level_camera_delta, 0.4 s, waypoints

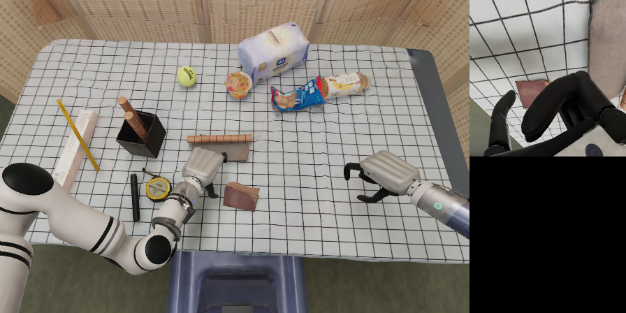R 301 619 157, -46 86 -21, -43 0 90, 44, tips -9 87 125, -20 125 145, -22 77 84, -37 81 73, -51 82 59. L -48 680 199, 39 91 -9, 22 1 98, 95, tips 0 66 143, 12 153 148, 16 79 82, 31 83 70, 47 86 60. Camera 739, -1 93 36, 100 1 0

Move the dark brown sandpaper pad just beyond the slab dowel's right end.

R500500500500500500506i500500500 L548529465499500500506t500500500i500500500
